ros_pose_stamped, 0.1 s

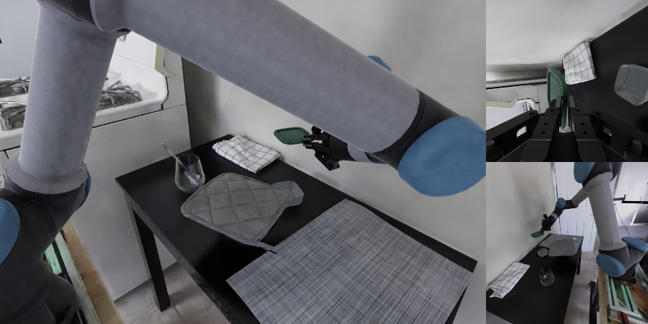R 617 -96 224, 23 88 -42, -11 -41 -91, 7. Camera 114 -427 527, 56 64 -53, 76 -65 1
pose: {position: {x: 0.6175, y: -0.0965, z: 0.2243}, orientation: {x: -0.836, y: 0.111, z: -0.068, w: 0.533}}
gripper: {position: 0.0070}

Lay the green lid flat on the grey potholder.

pose: {position: {x: 0.6071, y: -0.0984, z: 0.2205}, orientation: {x: -0.839, y: 0.104, z: -0.061, w: 0.531}}
gripper: {position: 0.0000}
